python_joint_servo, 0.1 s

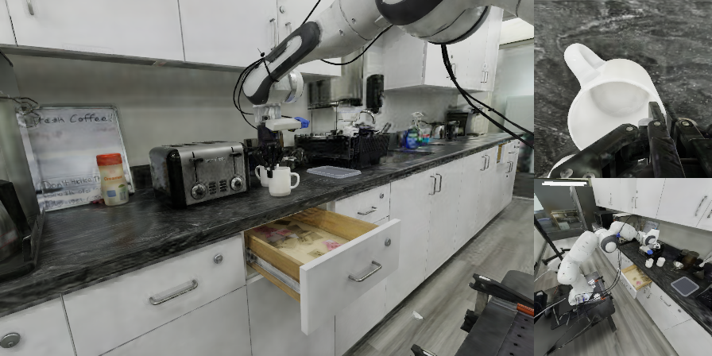R joints -9 47 9 -66 -8 114 -1, 759 -46 79, -1 -1 -100, 0 100 -1, 6. Camera 88 477 248, 78 -59 -21, -61 -79 -5
arm.servo_j([-0.160, 0.828, 0.159, -1.161, -0.135, 1.986, -0.024])
arm.gripper.move(0.006)

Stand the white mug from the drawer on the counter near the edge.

arm.servo_j([-0.165, 0.830, 0.162, -1.164, -0.130, 1.988, -0.028])
arm.gripper.move(0.000)
